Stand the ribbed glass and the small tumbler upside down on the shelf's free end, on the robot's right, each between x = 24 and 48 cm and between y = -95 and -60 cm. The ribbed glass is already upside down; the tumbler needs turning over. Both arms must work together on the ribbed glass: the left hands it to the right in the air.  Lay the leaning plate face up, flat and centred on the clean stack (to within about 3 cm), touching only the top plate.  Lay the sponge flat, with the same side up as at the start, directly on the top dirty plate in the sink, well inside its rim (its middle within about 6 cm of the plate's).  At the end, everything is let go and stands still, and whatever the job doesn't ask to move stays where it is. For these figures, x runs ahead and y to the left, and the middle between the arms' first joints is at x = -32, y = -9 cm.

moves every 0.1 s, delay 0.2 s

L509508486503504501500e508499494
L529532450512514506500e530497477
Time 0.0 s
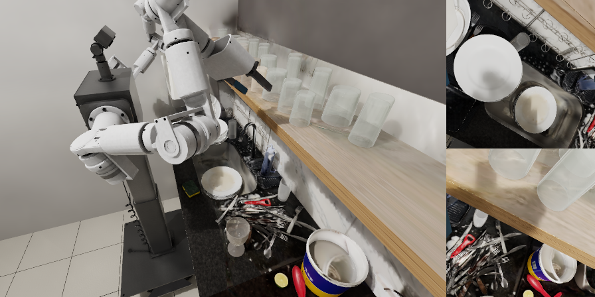C538 R526561401573563525558463427094e489562345 L453575589554582516571466439094e395559613

L540562411519526510500e551497458
L530585392521533512500e558503446
L509588402518532512500e551508446
L496563437511521509500e532508463
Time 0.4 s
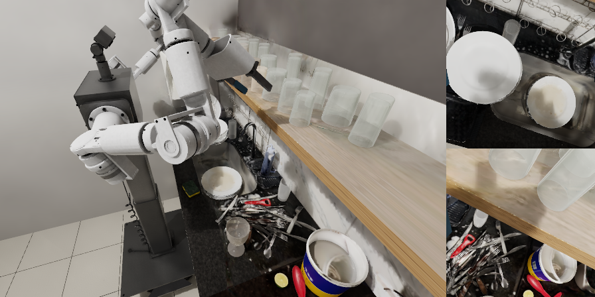C538 R526561401573563525558463427094e489562345 L465593562552584519553486416094e405558604

L496526476504508505500e513504484
L500506496
hold
hold
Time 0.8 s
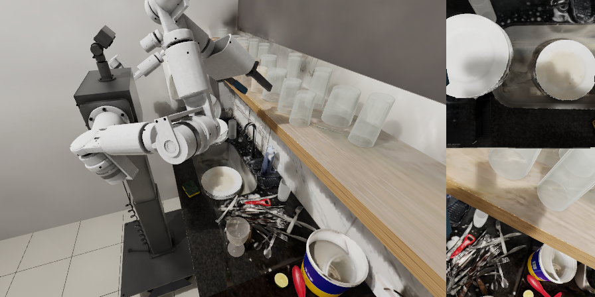C538 R526561401573563525558463427094e489562345 L465613539547586517530502405094e418560590

hold
L503506497501501501500e503504498
L511520488500505502500e510513495
L521538476499511503500e517527493
L526556465499516505500e522540488
L527572454500521506500e525552483
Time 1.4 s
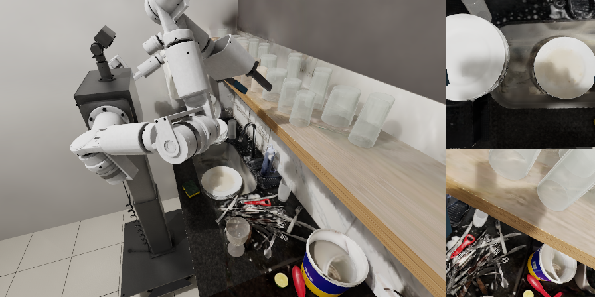C538 R526561401573563525558463427094e489562345 L470622535546588513522503402094e422568588

L523585443500525505500e524562478
L514593434499529503500e519569475
L501596426498532502500e512574473
L486594420498534501500e504574469
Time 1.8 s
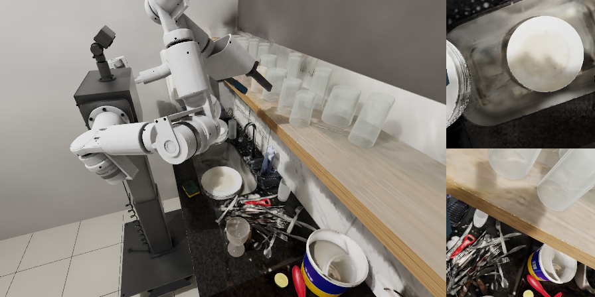C538 R526561401573563525558463427094e489562345 L480651514543590499489504401094e430587581

L471586417497535499500e497571467
L460572417495533497500e490565468
L453559422494530497500e486557469
L454542433495526496500e485545473
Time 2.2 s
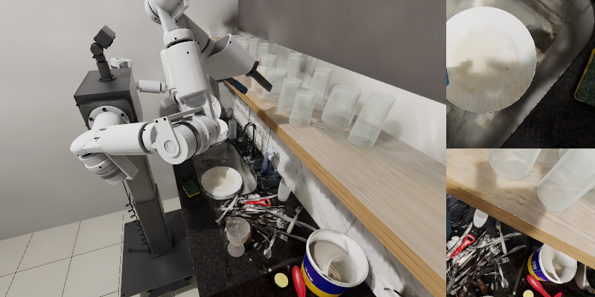C538 R526561401573563525558463427094e489562345 L473689480537589474440501420094e432617568

L460528449495520497500e487532479
L475515470497511498500e491518488
L491505489499503499500e497507494
L498502498
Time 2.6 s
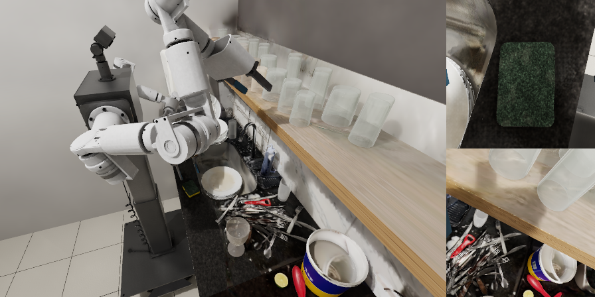C538 R526561401573563525558463427094e489562345 L454706453528585455415500447094e426635558

hold
hold
hold
L502514500e497505499
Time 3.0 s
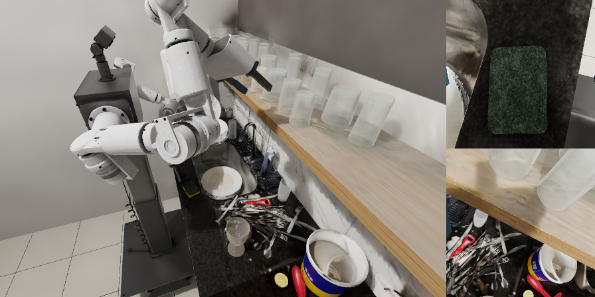C538 R526561401573563525558463427094e489562345 L454706453529585455415501447094e425637557

L504544500e490517497
L502565503e484526496
L497554504e485522497
L497523502e493509498
L499504500
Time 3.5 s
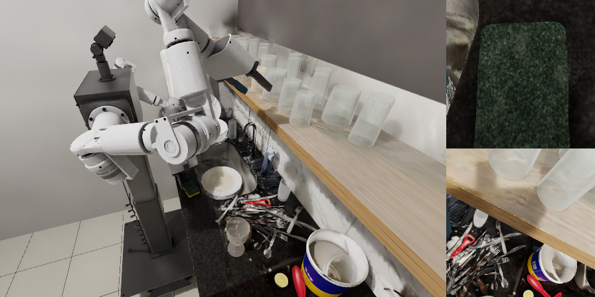C538 R526561401573563525558463427094e489562345 L455728454529585456415501447094e422643556

hold
hold
hold
L500500500500500500460
L500500500500500500460
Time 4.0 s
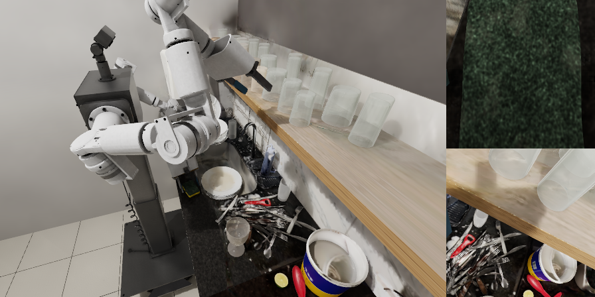C538 R526561401573563525558463427094e489562345 L455729454529585456415501447094e420645556

L500500500500500500460
L499500500500500500460
L500500500500500500460
L500500500500500500460
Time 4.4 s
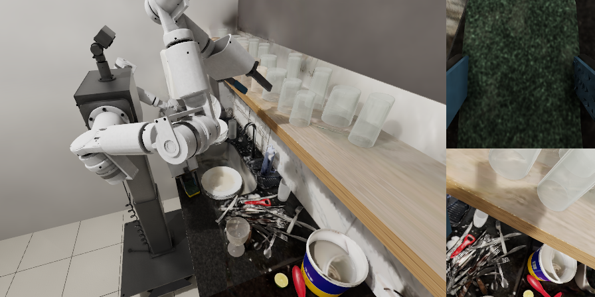C538 R526561401573563525558463427094e489562345 L455729454529585456415501447060e420645556

L499500500500500500460
L500496500
L500493500
L503484502
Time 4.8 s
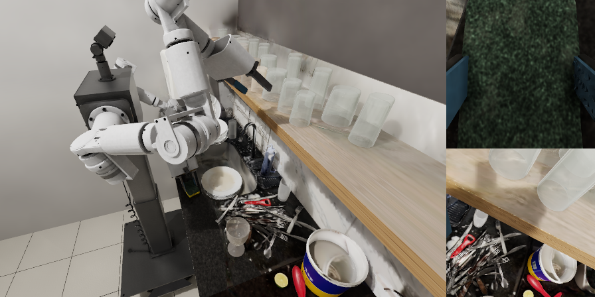C538 R526561401573563525558463427094e489562345 L454728453528585455415500447060e421644556

L506477505500498500490
L515475514500495500490
L522474522500493500490
L524475524500492500490
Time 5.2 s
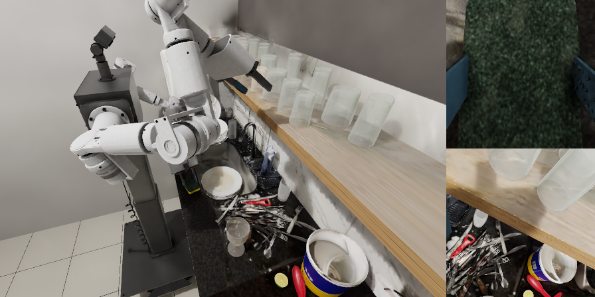C538 R526561401573563525558463427094e489562345 L457719456530585456417500445060e423640559

L524476523500492500490
L517483517501494500490
L510490511501497500490
L504496505
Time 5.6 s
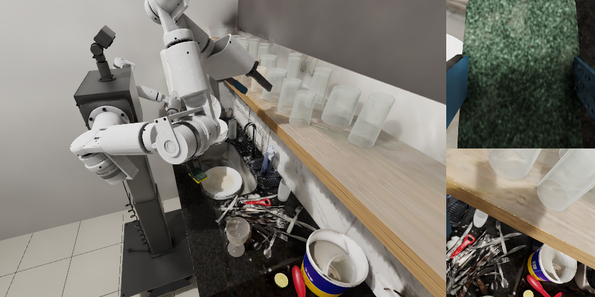C538 R526561401573563525558463427094e489562345 L466711464534585459423500436060e425635564

L501499501
hold
hold
L504501500499499500490e498503501
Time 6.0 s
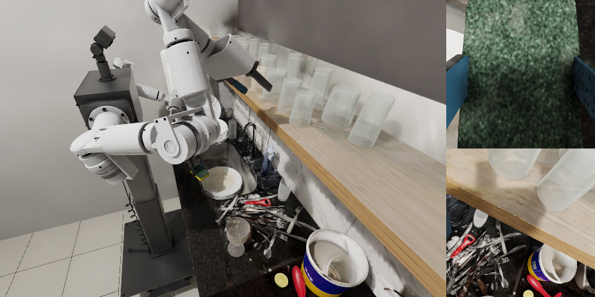C538 R526561401573563525558463427094e489562345 L468709466535585460424500435060e426634565

L512503499498498499490e496507499
L523507498497496499490e494512495
L532512500496494499490e491517493
L537518504496492498490e488521491
L539525510497490498490e485524489
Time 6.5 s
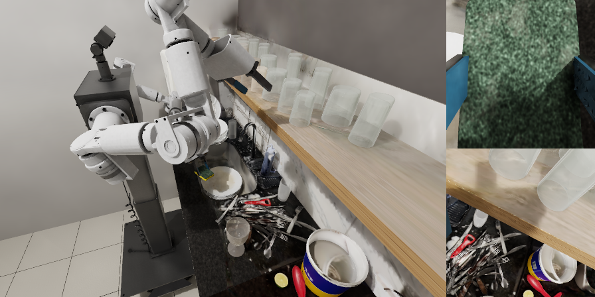C538 R526561401573563525558463427094e489562345 L476711467538583460428499431060e424637564

L538532518498490499490e483525488
L533540526499490500490e481525488
L524546532500490501490e479525488
L515550537501490502490e479523488
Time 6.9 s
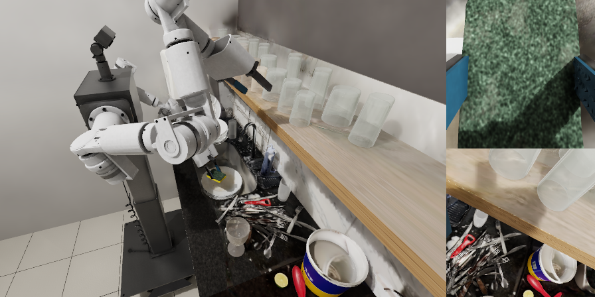C538 R526561401573563525558463427094e489562345 L493723474546581463439498421060e418647560

L506552538502491502490e480521488
L497550536503493503490e481518489
L491543531503494503490e484514491
L491533523502496502490e488510493
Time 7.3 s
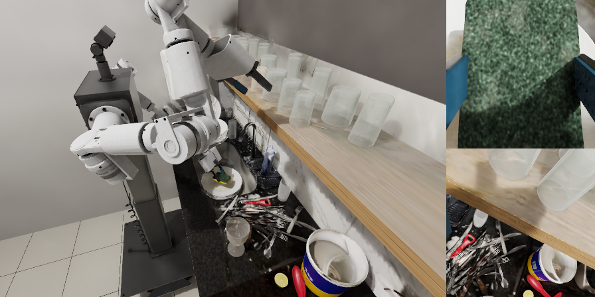C538 R526561401573563525558463427094e489562345 L499745490549583472450499413060e409657555

L493520514501498502490e493506495
L497507505e497502498
hold
hold
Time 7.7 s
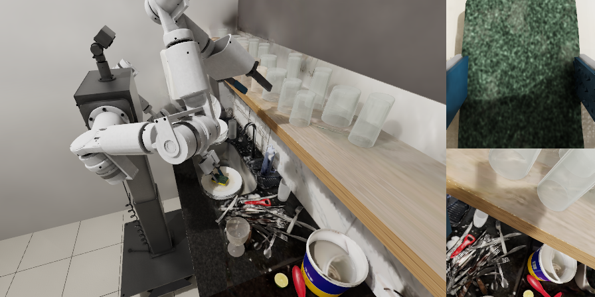C538 R526561401573563525558463427094e489562345 L497756499547585477455501411060e405661552

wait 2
L500501500
L500502500
L500502499
L500502499
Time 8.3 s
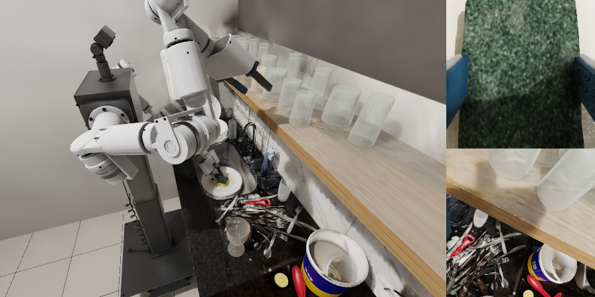C538 R526561401573563525558463427094e489562345 L497757499547585476455500411060e405661551

L500502500
L500503500
L500503500
L500502500
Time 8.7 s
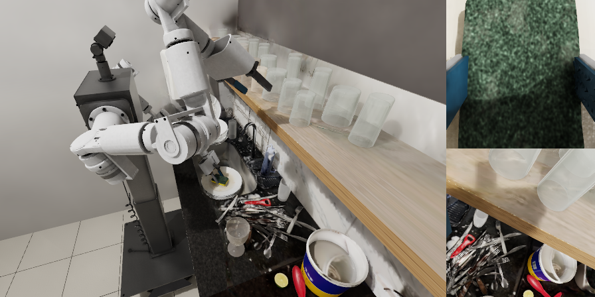C538 R526561401573563525558463427094e489562345 L497758499548585476455500411060e405661551

L500502500e504497502
L500502500e504497502
L500500500
hold
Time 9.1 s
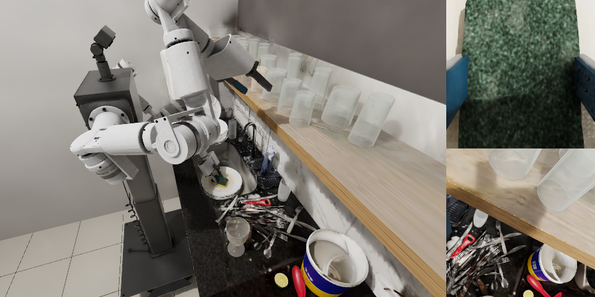C538 R526561401573563525558463427094e489562345 L496758498547585475454500411060e405660550

hold
hold
L500500500500500500534
L500500500500500500534
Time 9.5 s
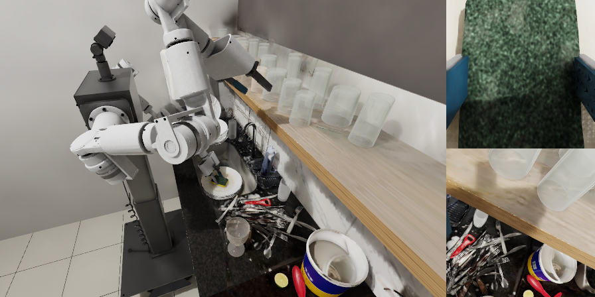C538 R526561401573563525558463427094e489562345 L496758497547585475455499411060e406660550

L500500500500500500527
L500500500500500500514
hold
hold
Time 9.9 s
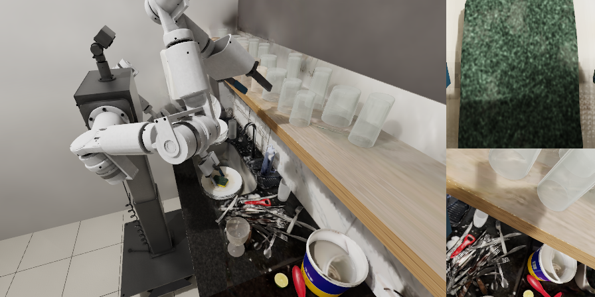C538 R526561401573563525558463427094e489562345 L496758497547585475455499411093e406660551

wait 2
L500478502
L499456504500498499500
L498454518500494497500
L495458528500491497500
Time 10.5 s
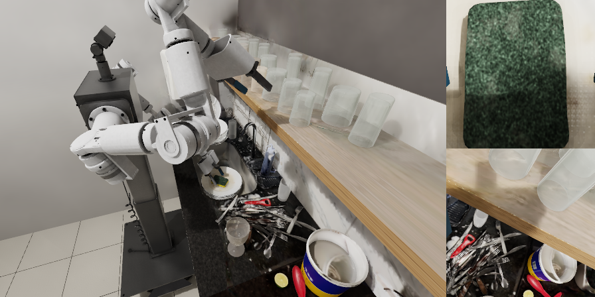C538 R526561401573563525558463427094e489562345 L496752497547585475455499411093e405660555

L493459532500489497500
L493459531500489496500
L492460531500490496500
L492459531499489496500
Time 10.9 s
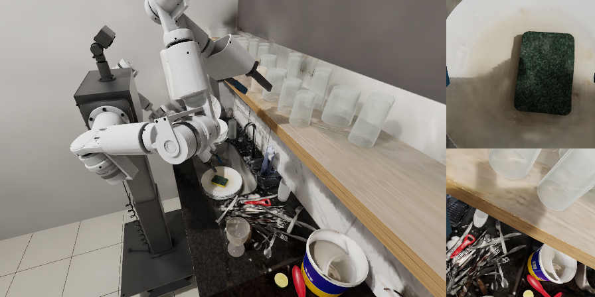C538 R526561401573563525558463427094e489562345 L494732508555582482468501405093e400661569

L493459531499489496500
L493459531500489497500
L493458530500489497500
L493458530499489496500
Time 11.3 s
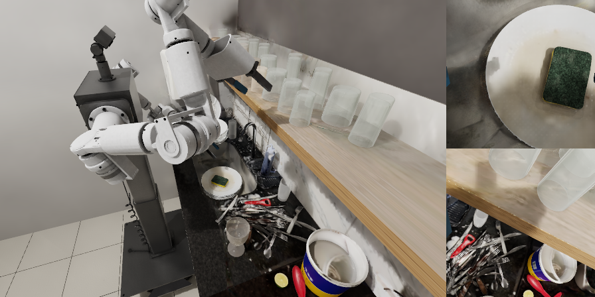C538 R526561401573563525558463427094e489562345 L491714521562578491484501401093e394662578

L493459529499489496500
L493459529500490496500
L496477517500494498500
L500495504e499502497
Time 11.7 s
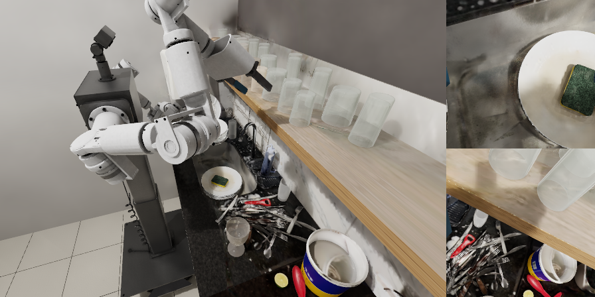C538 R526561401573563525558463427094e489562345 L487696534566575501501500400093e393662581

hold
hold
hold
hold
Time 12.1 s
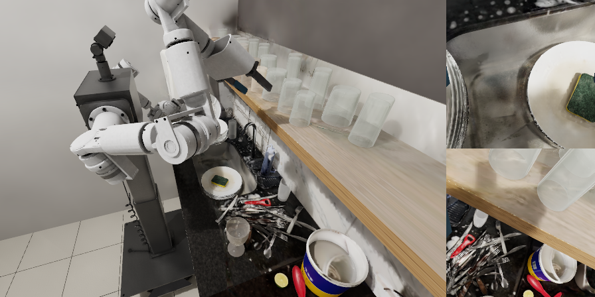C538 R526561401573563525558463427094e490563346 L487692538567574503505500400093e393662582

R501519509495498502500e504506507
R499565528483494507500e514524524
R489613543472489511500e521544542
R474633543468484512500e520557548
R464620532471482511500e512556544
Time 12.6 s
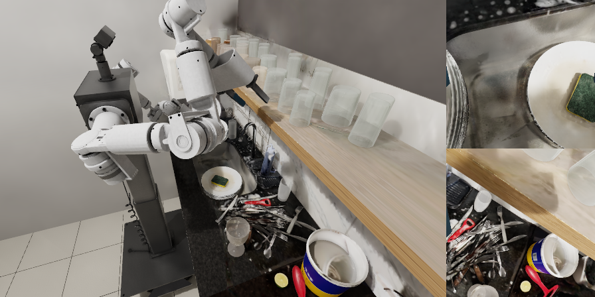C538 R526581409567572518565455438094e493569352 L487692538567574503505500400093e393662582

R470577517482487508500e505538528
R487529505494495503500e501515510
R497505501
hold
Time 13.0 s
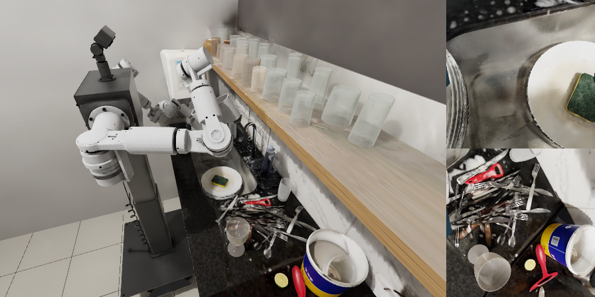C538 R514622421554584504581449471094e498587367 L487692538567574503505500400093e393662582

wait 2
R503502501e500501500
R508509506499499500500e500505499
R516518511497497499500e500509499
R525527513495496497500e500514499
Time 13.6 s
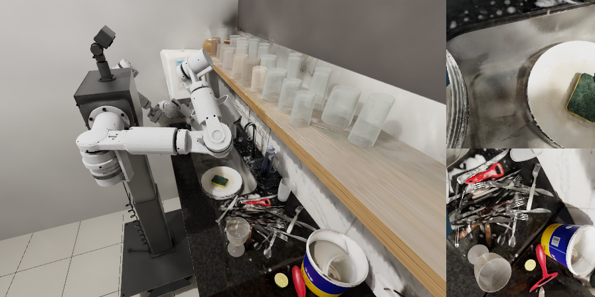C538 R515623421555583504581448471094e498589367 L487692538567574503505500400093e393662582

R534535513494495495500e500519498
R542542513492493493500e500522497
R548548509488490491500e499524496
R553552504484487489500e498526496
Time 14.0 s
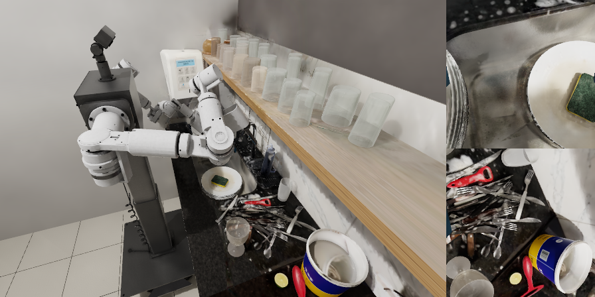C538 R530638427561579500578440484094e498597366 L487692538567574503505500400093e393662582

R555554499481485487500e497527495
R553555495477481485500e496528495
R549554494473477484500e495527494
R542552495470474484500e495526495
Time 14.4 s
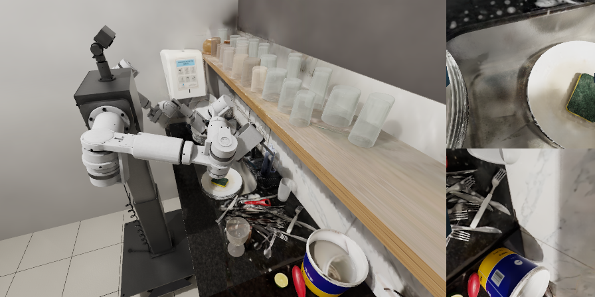C538 R554661428576565496564426523094e496608364 L487692538567574503505500400093e393662582

R532551498467471485500e494525495
R522550501466470486500e494523495
R511550505466469488500e494522495
R501550507467469489500e494519494
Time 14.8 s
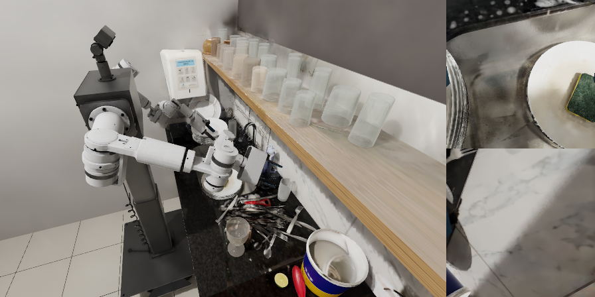C538 R568681426588547503531437571094e494617361 L487692538567574503505500400093e393662582

R493549507470470491500e494516495
R487545506473473493500e495513495
R485538505478478495500e496511496
R487529503484484497500e497508497
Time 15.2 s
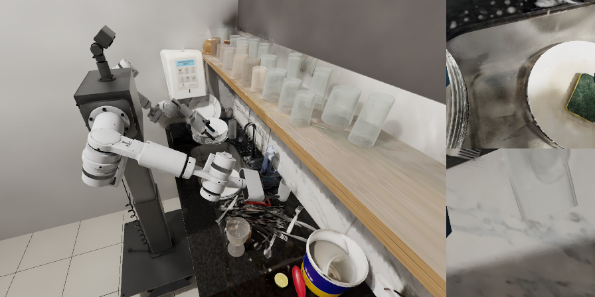C538 R567704430588539527478483596094e492625359 L487692538567574503505500400093e393662582

R492517501492491498500e498504498
R497506501497497499500e499501500
hold
hold
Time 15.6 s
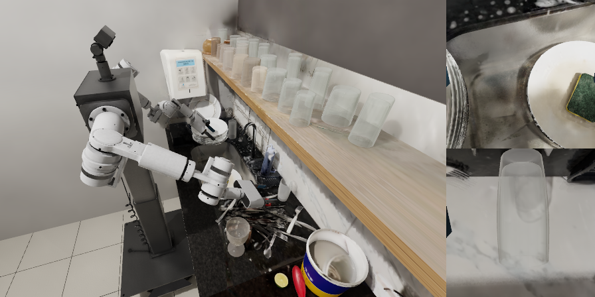C538 R563712430585541534463499593094e491628358 L487692538567574503505500400093e393662582

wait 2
R503501501e500500501
R509504504e500502506
R516507509501499500500e499504513
R522509512e498506519
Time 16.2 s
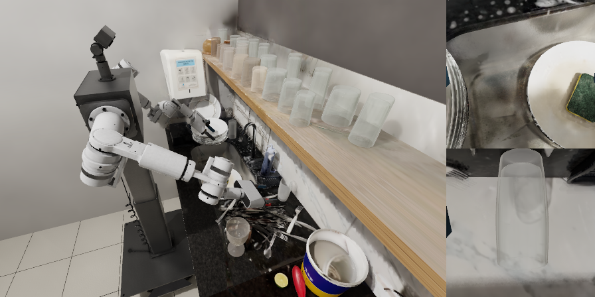C538 R565713431585541534463500593094e490629361 L487692538567574503505500400093e393662582

R525510513e496508524
R526510513e494510527
R526509512e493510528
R524508511e492509528
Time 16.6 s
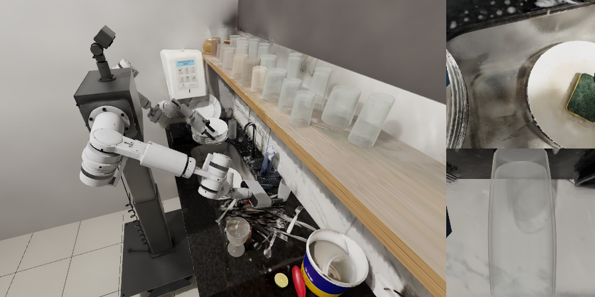C538 R574717435585540535462499593094e489631368 L487692538567574503505500400093e393662582

R521506509e491508527
R516504506e492506522
R511502504499501500500e494505516
R506501502e496503509
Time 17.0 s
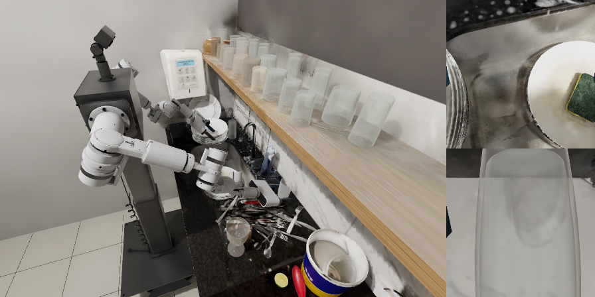C538 R585720438585540535462499593094e486635378 L487692538567574503505500400093e393662582

Re499500503
hold
hold
hold
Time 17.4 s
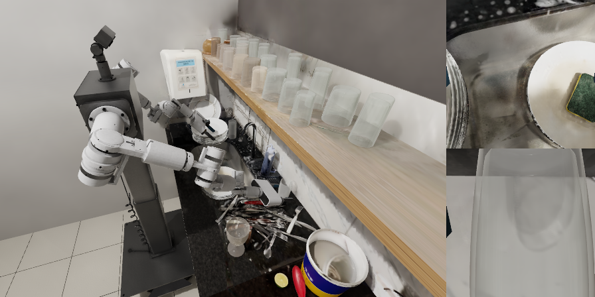C538 R587720439585541534463500593094e485636382 L487692538567574503505500400093e393662582

hold
R500500501500500500460
R500500500500500500460
R500500500500500500460
R500500500500500500460
